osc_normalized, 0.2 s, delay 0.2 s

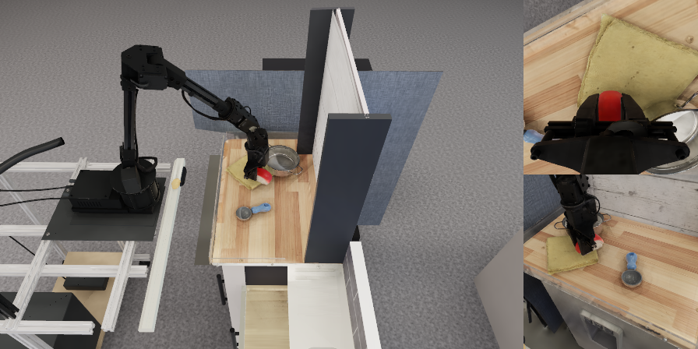R 275 82 29, 1 1 -100, 41 91 1, 23. Camera 308 -563 747, -1 66 -75, 100 2 0

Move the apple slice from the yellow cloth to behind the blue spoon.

[0.050, -0.129, 0.138, -0.006, 0.013, 0.008, 1.00]
